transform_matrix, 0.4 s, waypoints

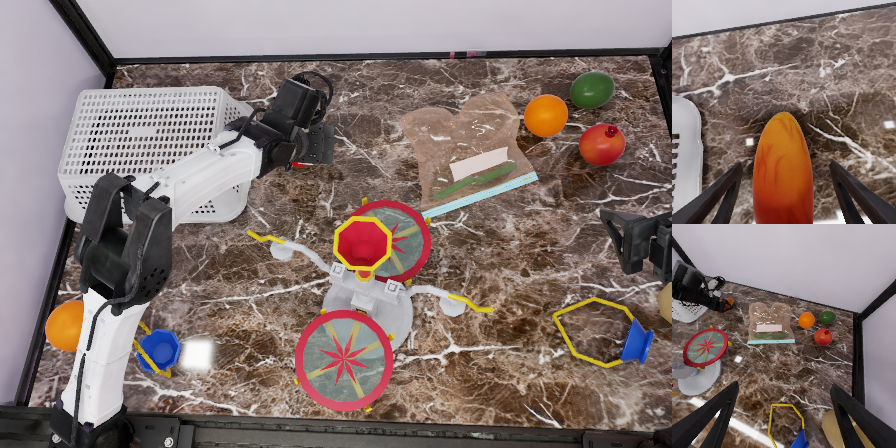R 269 -310 293, 77 27 -58, 33 -94 0, 95. L 534 141 28, 59 -5 -81, -10 -99 -1, 88. Camera -6 -5 850, 41 8 -91, 4 -100 -7
right matrix: 0.551 0.329 0.767 0.269 0.189 -0.944 0.270 -0.310 0.813 -0.004 -0.583 0.293; gripper: 0.095
left matrix: 0.801 -0.101 0.589 0.534 -0.088 -0.995 -0.050 0.141 0.592 -0.011 -0.806 0.028; gripper: 0.088

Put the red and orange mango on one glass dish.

left matrix: 0.800 -0.098 0.592 0.535 -0.088 -0.995 -0.044 0.142 0.593 -0.017 -0.805 0.029; gripper: 0.085
